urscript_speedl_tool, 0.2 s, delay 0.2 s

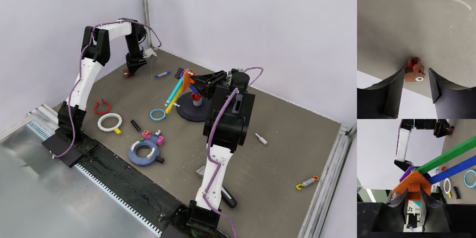R 59 549 717, -65 -1 76, 1 100 2, 21. L -251 744 1050, 7 100 -1, 20 -2 -98, 48. Camera 776, 0 73 68, 100 1 0

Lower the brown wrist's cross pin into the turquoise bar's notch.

speedl(in_tool([0.000, 0.000, 0.000, 0.00, 0.00, 0.00]), a=5) # right
rq_move(253) # right
speedl(in_tool([-0.001, 0.004, 0.024, 0.00, 0.00, 0.00]), a=5) # left
rq_move(116) # left
